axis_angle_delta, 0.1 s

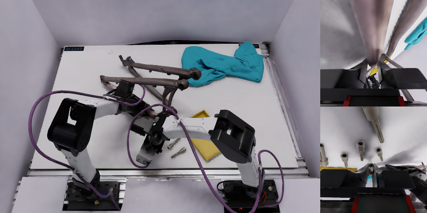R 230 50 34, 23 10 -97, 38 91 18, 17. L 339 90 30, 36 -44 -83, 65 -52 56, 30. Camera -176 24 953, 51 1 -86, 0 -100 -2

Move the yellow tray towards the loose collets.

right position: 0.4 -0.2 0.3; rotation: 0.44 0.86 0.26 0.6; gripper: 0.0
left position: -0.2 0.1 -0.1; rotation: 0.01 0.97 0.25 0.9; gripper: 0.0
